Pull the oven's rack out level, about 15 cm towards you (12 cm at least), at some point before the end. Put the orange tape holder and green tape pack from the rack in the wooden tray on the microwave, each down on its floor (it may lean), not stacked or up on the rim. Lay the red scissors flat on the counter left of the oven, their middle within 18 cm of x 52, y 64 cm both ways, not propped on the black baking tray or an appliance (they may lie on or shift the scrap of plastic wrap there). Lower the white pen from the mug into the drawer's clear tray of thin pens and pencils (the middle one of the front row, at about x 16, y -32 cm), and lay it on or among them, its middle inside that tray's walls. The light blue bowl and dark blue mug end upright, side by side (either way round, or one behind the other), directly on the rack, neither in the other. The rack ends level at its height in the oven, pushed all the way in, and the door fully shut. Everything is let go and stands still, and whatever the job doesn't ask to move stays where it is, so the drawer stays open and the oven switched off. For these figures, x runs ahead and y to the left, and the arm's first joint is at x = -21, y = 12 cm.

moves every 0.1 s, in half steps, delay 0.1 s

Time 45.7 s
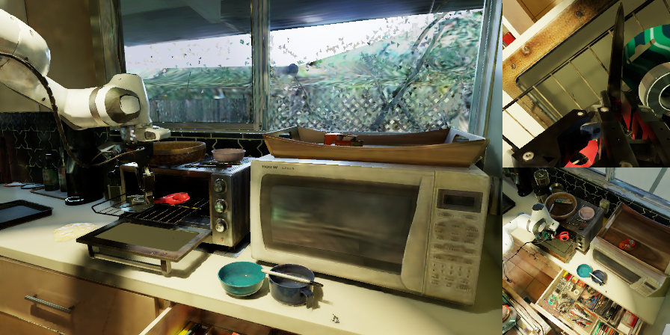C511 R425564468508600503450502587017e378478354

R472472450
R471480451
R472484454505500503490
R472486459505500503490
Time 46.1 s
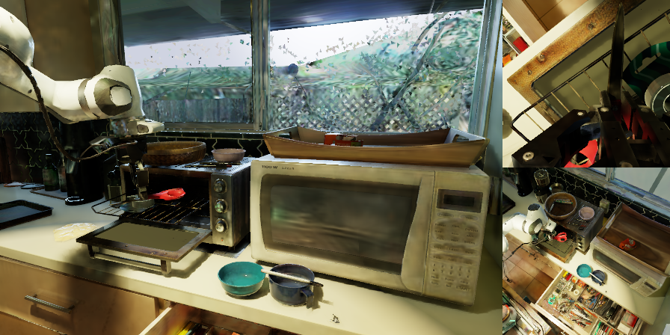C511 R423561462509600502450503587017e375475349

R474486464507500504490
R475484469507500504490
R476486472507500504490
R477486475507500504490
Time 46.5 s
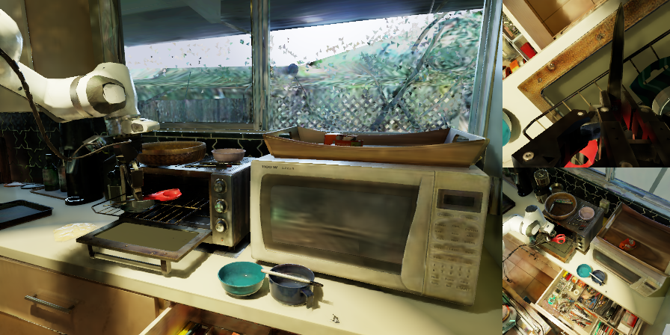C511 R422560457509600501451504587017e373473345

R476488477509500505490
R479488480509498505490
R482488486509498505490
R484490492509498505490
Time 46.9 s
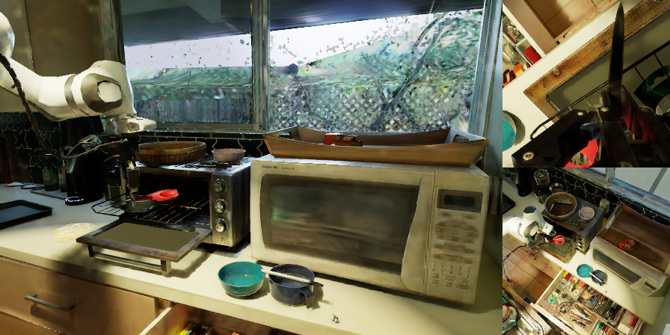C511 R420559454509600501451504587017e372472343

R487492495509498505490
R487494498507498504490
R487494498507498504490
R491492500508496502490
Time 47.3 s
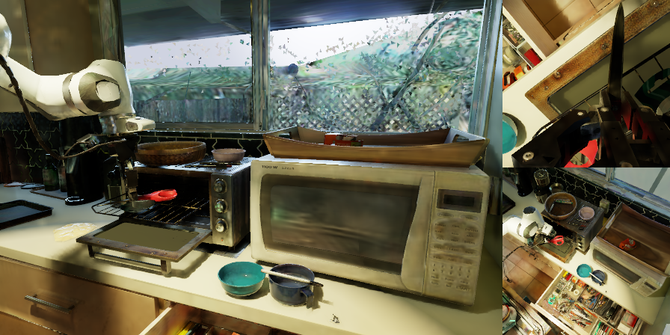C511 R419559454508600501451503587017e371472341

R495494502506498501490
hold
hold
R504502502
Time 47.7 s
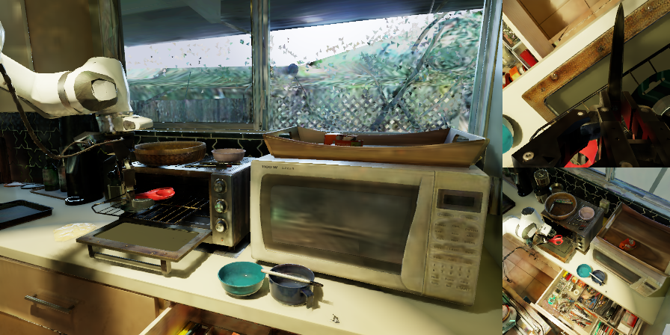C511 R418557453507600504451500587017e370471340

R504502502
hold
hold
hold
